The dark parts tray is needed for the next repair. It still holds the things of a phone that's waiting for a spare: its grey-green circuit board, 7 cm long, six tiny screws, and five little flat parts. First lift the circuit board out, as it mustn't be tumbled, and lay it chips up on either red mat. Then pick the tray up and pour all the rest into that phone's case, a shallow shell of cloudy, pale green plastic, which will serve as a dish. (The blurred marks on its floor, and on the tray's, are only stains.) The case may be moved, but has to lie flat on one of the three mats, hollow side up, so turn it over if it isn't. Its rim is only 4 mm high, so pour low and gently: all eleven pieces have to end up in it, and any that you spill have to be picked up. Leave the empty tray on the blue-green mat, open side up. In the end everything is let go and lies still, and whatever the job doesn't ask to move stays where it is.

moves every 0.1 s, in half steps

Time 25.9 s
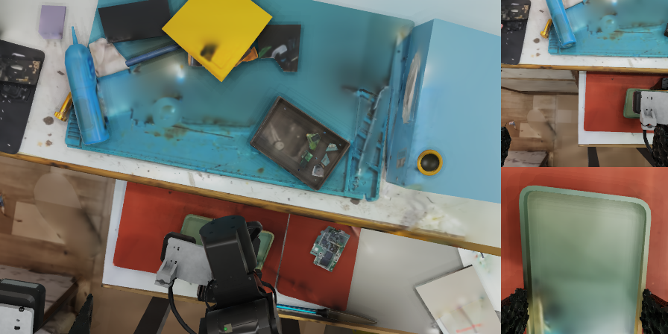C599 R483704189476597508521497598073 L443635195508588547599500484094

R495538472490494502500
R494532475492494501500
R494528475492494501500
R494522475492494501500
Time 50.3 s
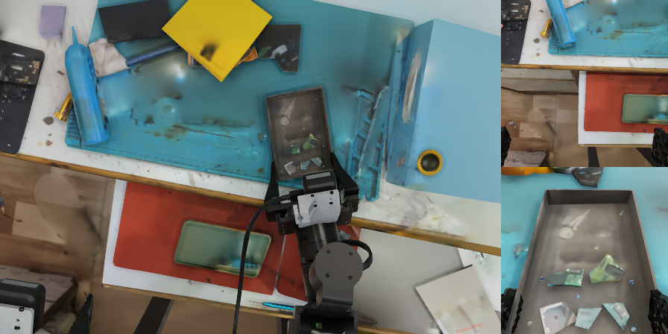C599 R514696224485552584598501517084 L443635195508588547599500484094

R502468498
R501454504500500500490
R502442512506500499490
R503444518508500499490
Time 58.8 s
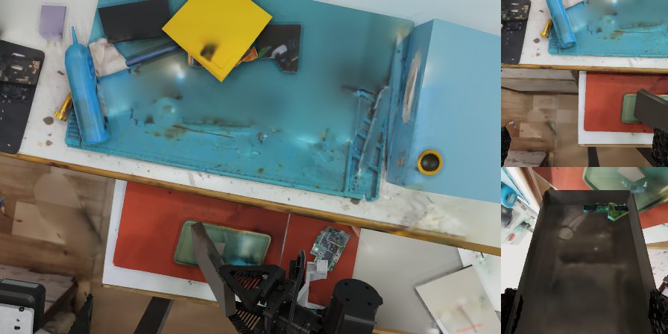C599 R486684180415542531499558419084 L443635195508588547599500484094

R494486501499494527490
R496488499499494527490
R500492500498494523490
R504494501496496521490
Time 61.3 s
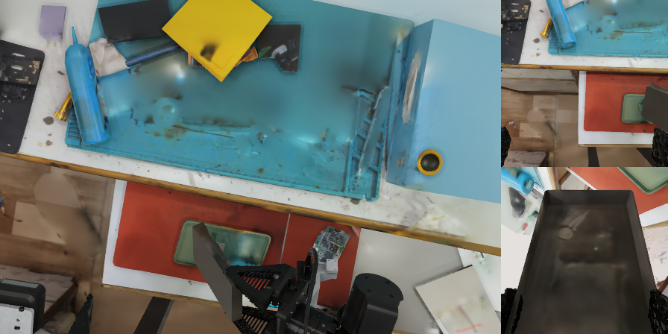C599 R489672184415543530499557418084 L443635195508588547599500484094

R553446549525498400490
R563464560528500395490
R573486568528502394490
R581494579530504393490
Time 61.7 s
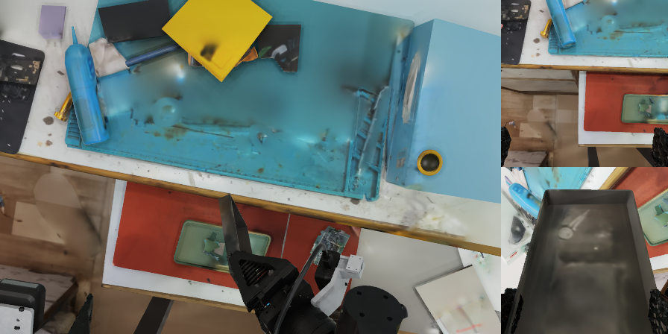C599 R495662194440570539529564429084 L443635195508588547599500484094

R583506591532506393490
R589510600534508392490
R590510606540508391490
R591498622548508392490
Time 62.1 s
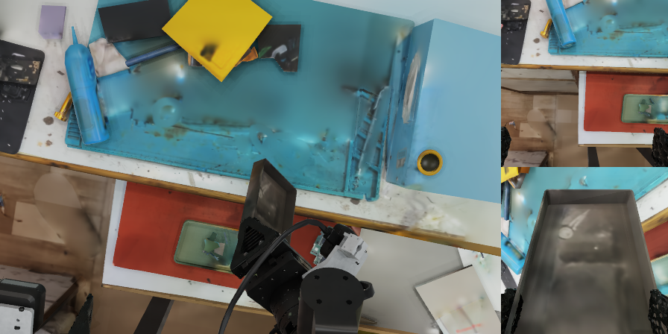C599 R502665205473585546558552437084 L443635195508588547599500484094

R590494630554510393490
R587488637560510394490
R582496630561512396490
R575514617559514398490
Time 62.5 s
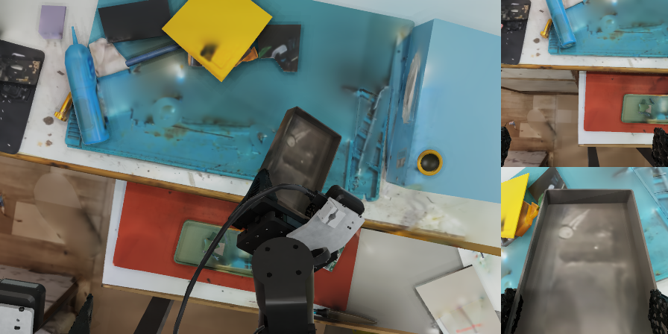C599 R509670220508578562579532449084 L443635195508588547599500484094

R565534594551516408490
R557536579549516420490
R545532561543514435490
R537530546541514446490
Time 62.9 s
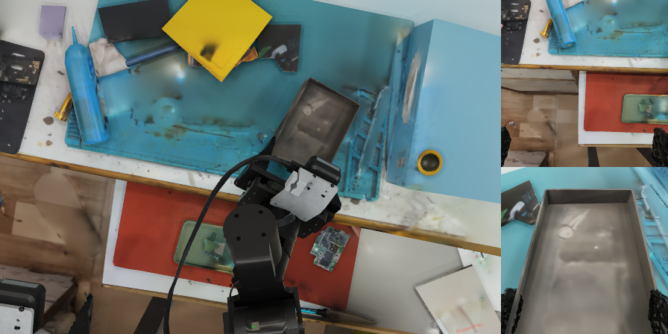C599 R513686228531565569588508453084 L443635195508588547599500484094

R528524530533512460490
R521522517527512471490
R520506511523514480490
R520496509520514486490
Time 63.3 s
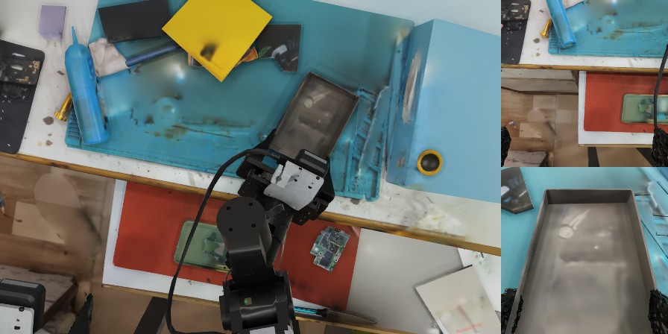C599 R514694230536559572589501454084 L443635195508588547599500484094

R519496505518514489490
R518500501514514489490
R520506497512512490490
R519512493510512490490
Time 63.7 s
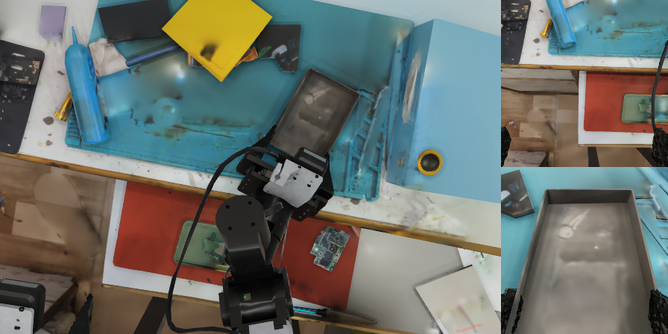C599 R514695231537557574589501454084 L443635195508588547599500484094

R519510491508512490490
R519508491506512491490
R519508491506512491490
R519508491506512491490
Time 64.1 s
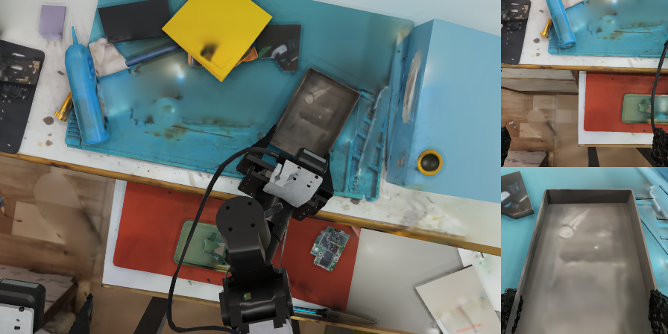C599 R514695231538556574589502454084 L443635195508588547599500484094

R519508491506512491490
R518508489505512491490
R518506489505512491490
R518504489501510494490
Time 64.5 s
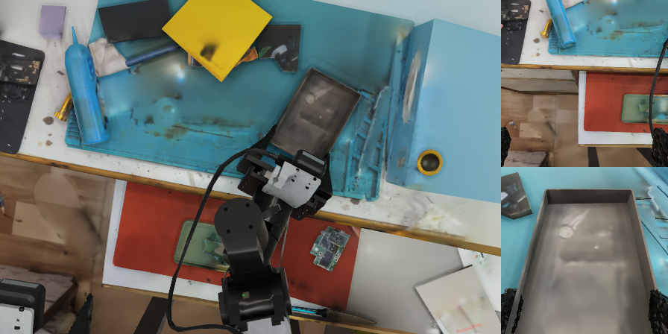C599 R514696230540553575588501453084 L443635195508588547599500484094

R517502491501510494490
R513500494499508496490
R510498496
R504498497
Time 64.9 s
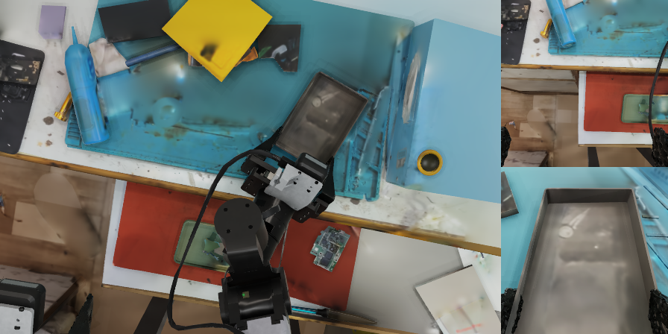C599 R516696229544552573586498450084 L443635195508588547599500484094

hold
hold
hold
R498498500500498502514
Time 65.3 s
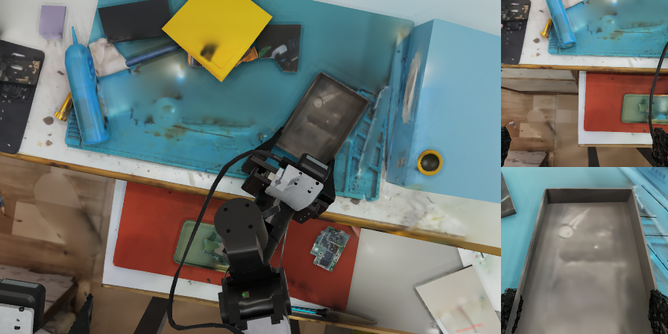C599 R516696229544552573586499449084 L443635195508588547599500484094

R498498500500498502511
R498498502500498502509
R496498503
R496498503
R496498503
R497490496496498501500
R497480492492498499500
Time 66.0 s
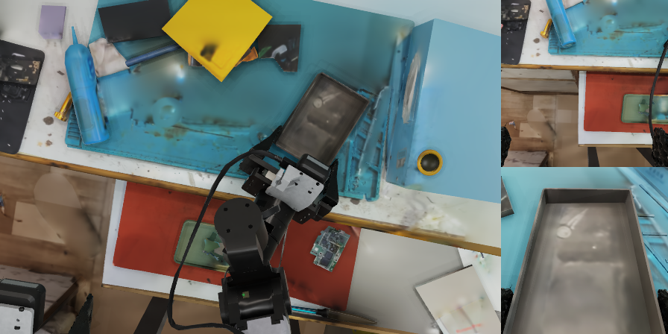C599 R517696229545552573586498448093 L443635195508588547599500484094

R496464487487496498500
R497446484484494499500
R500434467471488499500
R503418457463484498500
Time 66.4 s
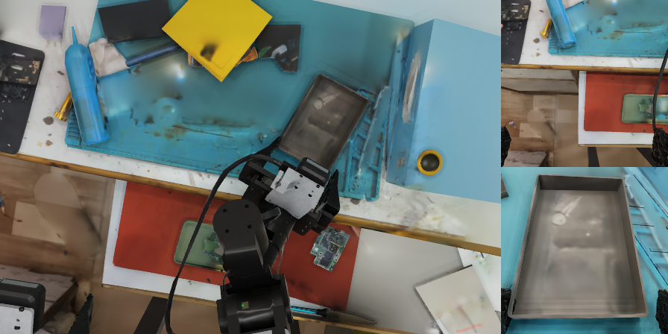C599 R516693224543561566587491451093 L443635195508588547599500484094

R514394429458478501500
R528380404454474506500
R538376382455472510500
R537376374457470512500
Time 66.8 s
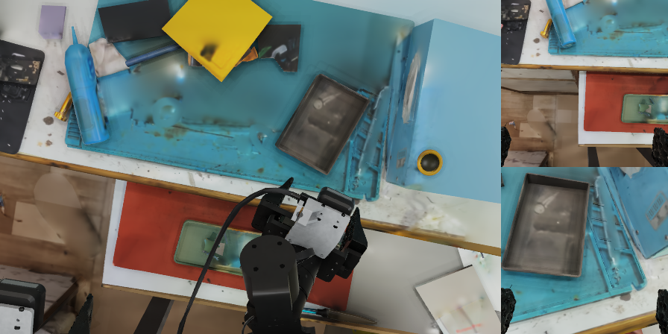C599 R522675212535575557591487461093 L443635195508588547599500484094

R532384370460468515500
R528390369463466519500
R525392368469466522500
R523390366474464525500
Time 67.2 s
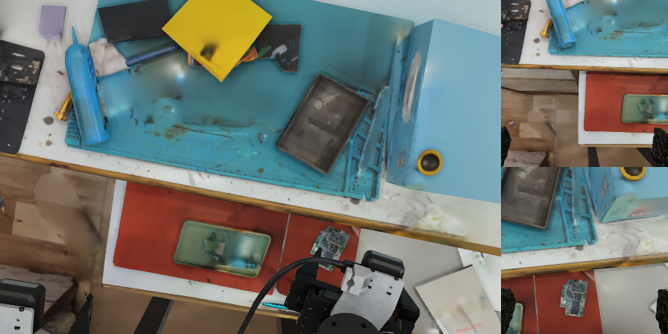C599 R530658194523585547595490472093 L443635195508588547599500484094

R523388376484468525500
R525386386492470524500
R524400419503480516500
R523414447509488506500
